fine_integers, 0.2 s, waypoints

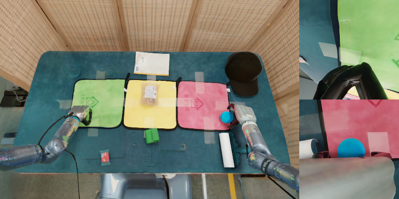R 459 -426 42, 5 38 -92, 99 -17 -2, 89, tips -17 80 132, -25 154 137, -35 86 99, -46 84 79, -64 80 72. L 436 284 26, -18 -52 -84, 97 4 -24, 0, tips 22 99 98, 48 110 123, 46 83 83, 56 81 65, 70 83 52. Camera 219 -15 846, 38 0 -92, 2 -100 1
45942,-42642,4181,-21790,-18313,-4132,8898,-1732,8022,13167,-2484,15385,13697,-3480,8585,9860,-4649,8384,7928,-6379,7979,7245,43564,28379,2557,18784,21010,-7747,0,2151,9852,9837,4787,11039,12335,4645,8298,8296,5648,8085,6518,7015,8337,5230

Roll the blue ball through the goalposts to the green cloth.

46054,-42258,4098,-21825,-18277,-4163,8551,-1733,8017,13171,-2482,15395,13695,-3480,8585,9860,-4649,8384,7928,-6379,7979,7245,43560,28369,2546,18779,21013,-7742,0,2156,9850,9848,4785,11032,12331,4645,8298,8297,5648,8085,6518,7015,8337,5230
